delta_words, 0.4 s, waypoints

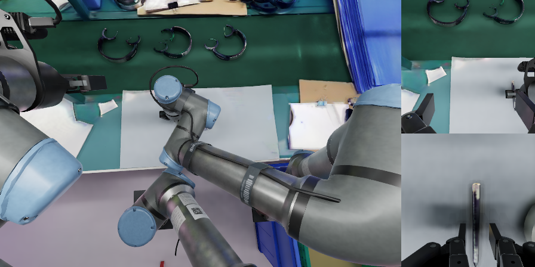R -75 752 205, 0 100 0, 100 0 6, 28. L -261 386 188, -3 89 46, 100 0 7, 88. Camera 789, 3 98 18, 100 -3 0

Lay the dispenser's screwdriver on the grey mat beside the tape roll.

R right 42 up 72 away 3 tipaway 0 open 8 L right 0 tipaway 0 close 1
